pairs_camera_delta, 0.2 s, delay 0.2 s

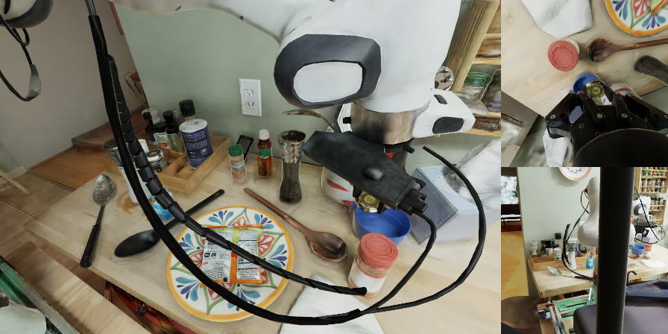R 224 61 436, 23 71 67, -54 -48 69, 48. Camera 449, -8 -81 -59

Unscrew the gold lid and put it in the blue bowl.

position x=+56 y=+45 z=+60 rotation rx=+1.8 ry=+4.4 rz=+3.7 grip=-41
